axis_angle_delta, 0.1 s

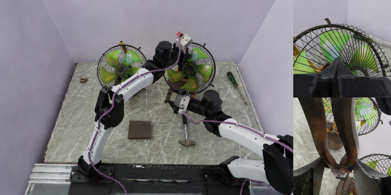R 300 -51 227, 43 90 -4, 65 -27 71, 46. L 500 -158 285, 57 -82 -5, -82 -57 -2, 0. Camera -162 24 872, 57 4 -82, 2 -100 -3

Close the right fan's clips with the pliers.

right position: 1.2 0.0 -1.0; rotation: 0.12 0.05 -0.99 1.1; gripper: 0.0
left position: -0.3 0.1 -3.0; rotation: 0.67 0.74 0.01 5.0
